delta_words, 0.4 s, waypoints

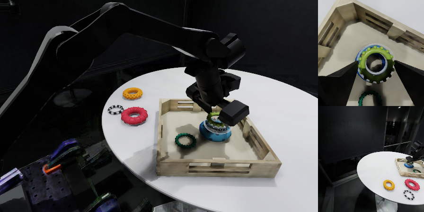R 174 301 428, 37 91 18, 46 -1 -89, 65. Camera 367, 0 52 85, 100 1 0

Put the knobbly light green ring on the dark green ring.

R left 3 up 20 near 1 cw 1 close 8
